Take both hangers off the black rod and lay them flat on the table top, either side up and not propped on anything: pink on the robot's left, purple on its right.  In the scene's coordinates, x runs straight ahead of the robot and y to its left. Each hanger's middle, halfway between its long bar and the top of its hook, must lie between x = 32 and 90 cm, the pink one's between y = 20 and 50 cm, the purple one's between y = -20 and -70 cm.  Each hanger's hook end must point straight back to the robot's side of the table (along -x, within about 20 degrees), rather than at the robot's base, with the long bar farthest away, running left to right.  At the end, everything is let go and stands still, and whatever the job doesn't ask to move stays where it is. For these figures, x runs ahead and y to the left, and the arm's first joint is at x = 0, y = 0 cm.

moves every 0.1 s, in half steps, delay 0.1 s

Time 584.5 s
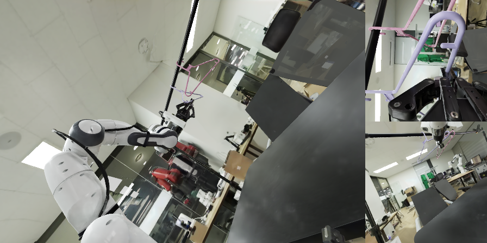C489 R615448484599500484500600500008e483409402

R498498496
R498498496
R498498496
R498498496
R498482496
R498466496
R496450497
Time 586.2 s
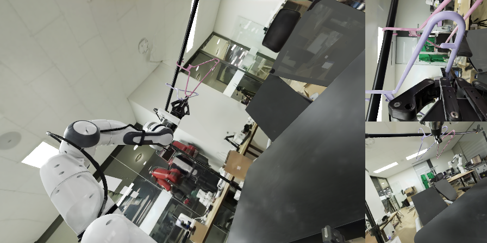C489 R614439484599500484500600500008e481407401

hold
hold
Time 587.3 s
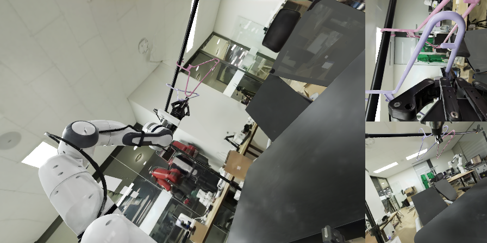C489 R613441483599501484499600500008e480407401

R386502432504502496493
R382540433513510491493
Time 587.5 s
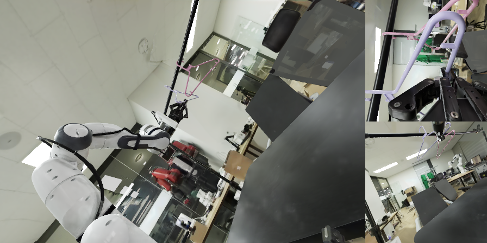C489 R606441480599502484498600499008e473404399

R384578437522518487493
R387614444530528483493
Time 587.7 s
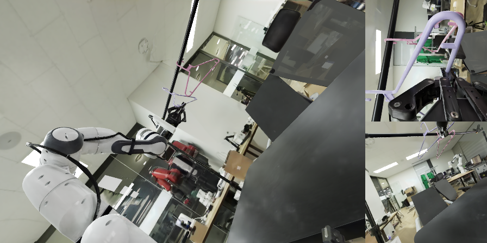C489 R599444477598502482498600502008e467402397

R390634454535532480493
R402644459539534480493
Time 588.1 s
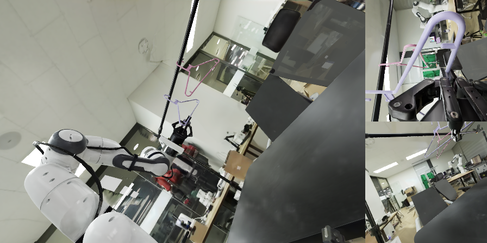C489 R582464469594500467506598518008e468403401

R454656456552542479493
R475656450555546480493
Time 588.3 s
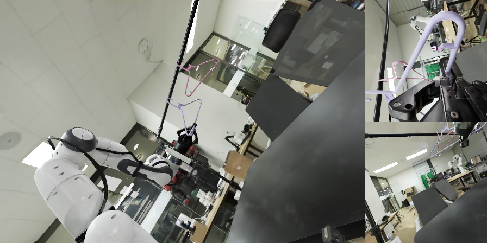C489 R578473466592501460510596526008e472405404

R493654450557548481493
R515646445560550481493
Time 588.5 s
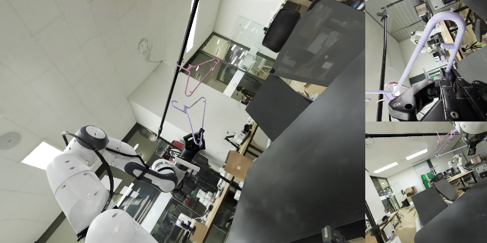C489 R574489460586505449518590540008e480410409

R531640442560550481493
R549630436560550481493
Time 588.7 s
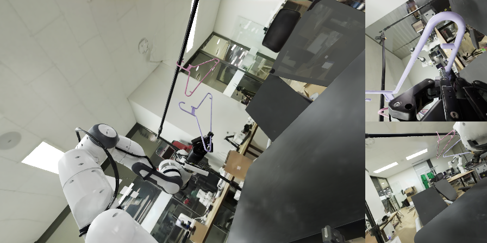C489 R575500456579512440526582551008e487414412

R558624433561550483493
R568622430562550485493
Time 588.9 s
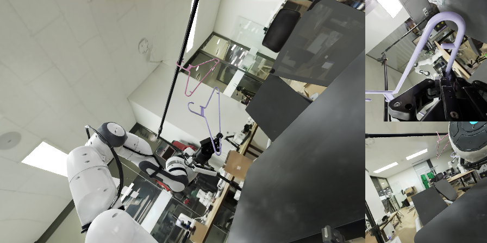C489 R578510450572519433535573559008e493419413

R571622427563548487493
R570620425561548488493
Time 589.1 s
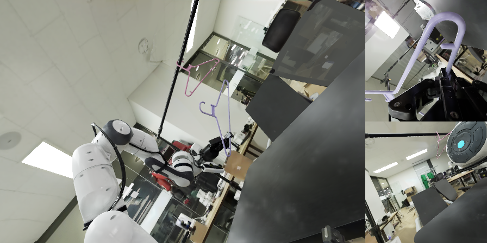C489 R581517446566526430542565563008e497421413

R566618422561548488493
R563618420560548490493
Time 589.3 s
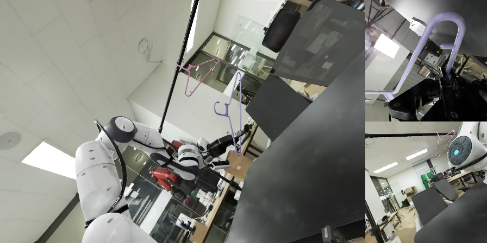C489 R587526439558537427551553567008e502424410

R560616419560548490493
R557614416560548490493
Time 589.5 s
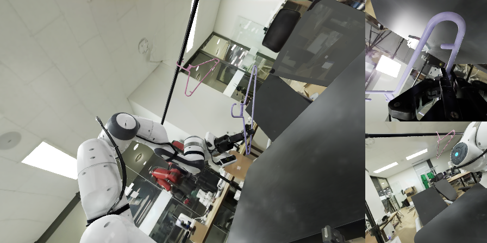C489 R591535433550548428560542568008e506426407

R555614413558548491493
R551614410559548493493
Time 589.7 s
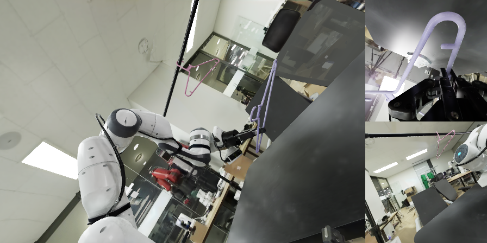C489 R597546424540561432570527566008e510428400

R550614406558546496493
R543622412555544495493
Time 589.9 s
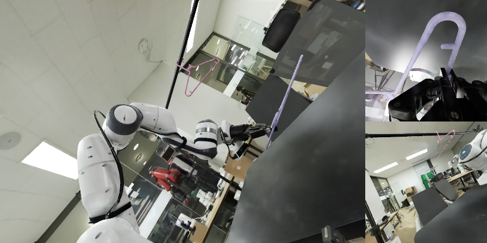C489 R601554417533572439578516561008e513429394

R539630416552542497493
R525634443537532497493
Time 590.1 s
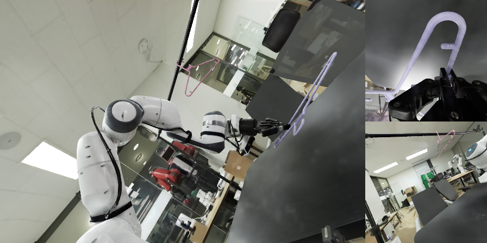C489 R605562409528580447584506554008e516431388

R515634468521522498493
R505616493509512500493
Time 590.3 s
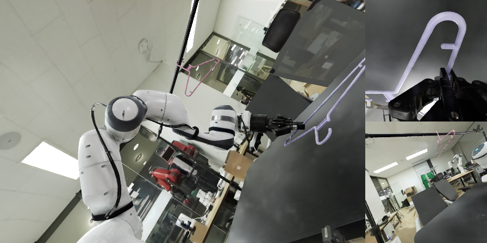C489 R607571403524586454588501547008e519435383

R504596509501506497493
R507562510
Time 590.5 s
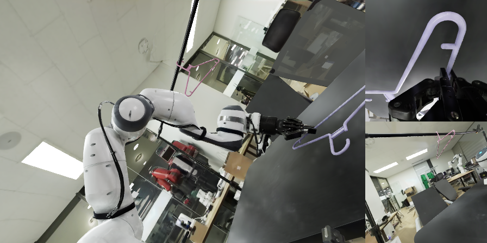C489 R607579402521588457590500544008e522440382

R510534506495500494493
R511516499493500495493
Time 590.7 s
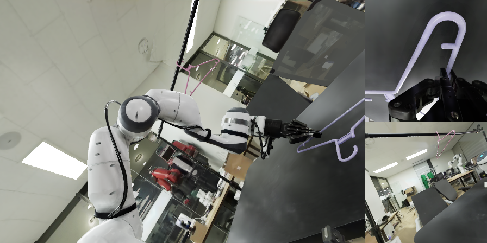C489 R606584404520588458590500543008e524443382

R509508496493500495493
R508506494493500495493
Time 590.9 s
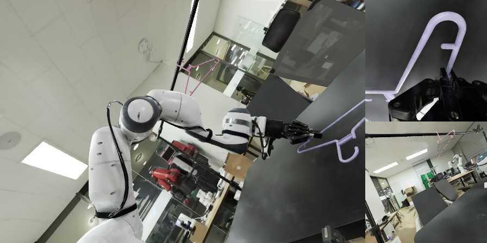C489 R607584404520589458590499543008e524444382

R504508494491500495493
R502508495494500496493
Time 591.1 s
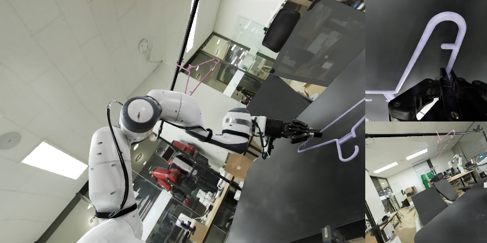C489 R607584404521588458590499543008e524444383

R501508497
R501504497
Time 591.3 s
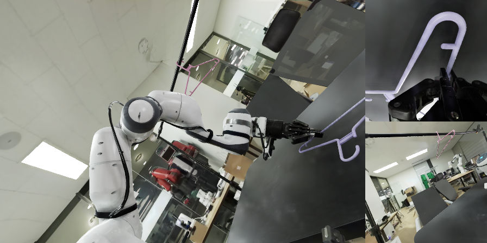C489 R607585404522587457590499543008e525444384

R502502495
R500498496
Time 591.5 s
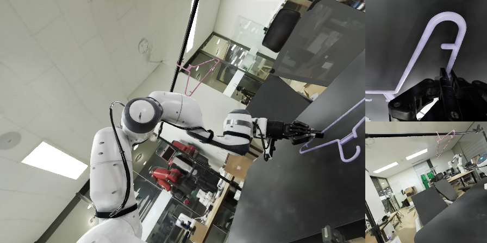C489 R608585404523587456590498543008e525445384

R500498496
hold
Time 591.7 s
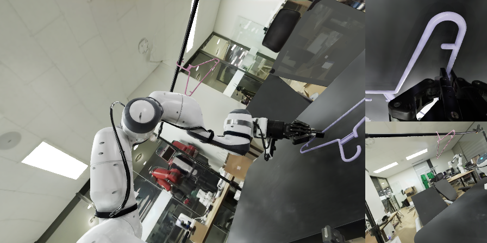C489 R608585404523587456590498543008e525445384

hold
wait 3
R498506501
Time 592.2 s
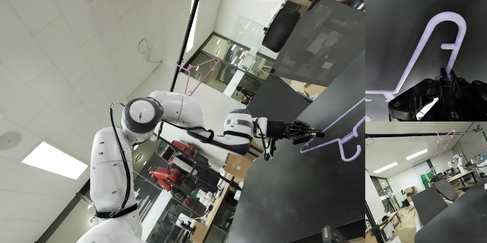C489 R608585403523587455590499543008e525445384

R498512501
R498514501
R499518503
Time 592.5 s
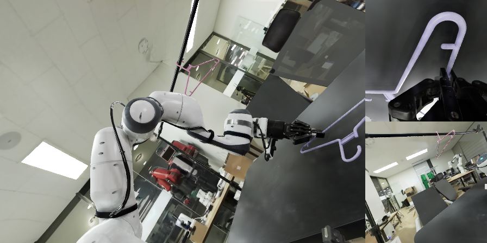C489 R608586403522587455590499543008e525445384

R501520502
R503518501
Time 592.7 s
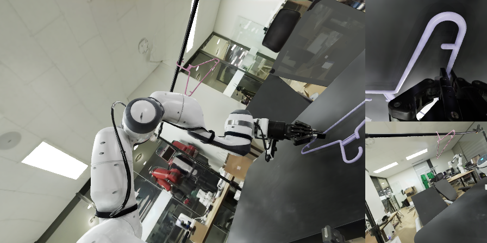C489 R607587403522587455590499543008e525446384

R504518503
R505520502
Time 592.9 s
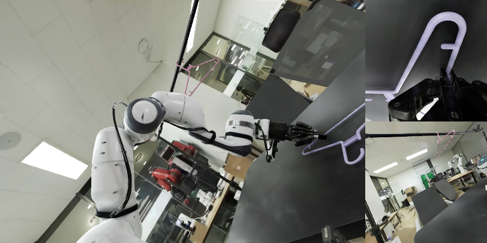C489 R607588403522587455590499543008e526446384

R505518502
R505520502
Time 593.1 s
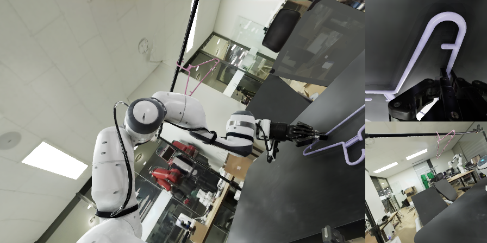C489 R607588403522587455590499543008e526447384

R500500500
hold
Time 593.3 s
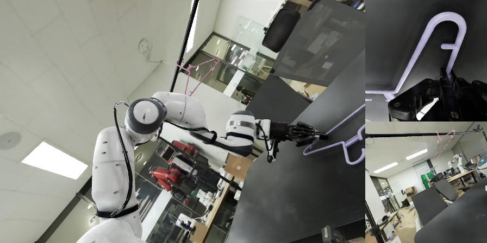C489 R607588403522587455590499543008e526447384

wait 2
R500500500500500500522
R500500500500500500522
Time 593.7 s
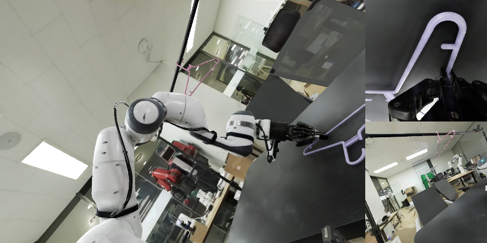C489 R607588403522587455590499543008e526447384

R500500500500500500521
R498500501500500500512
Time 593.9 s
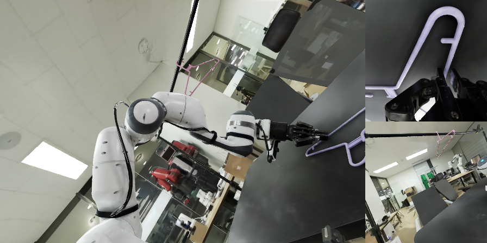C489 R608588403522587455590499543018e526447385

hold
hold
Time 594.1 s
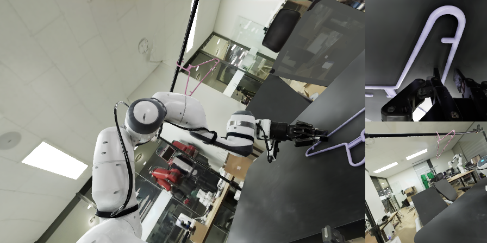C489 R608588403522586455590499543030e526447385

hold
hold
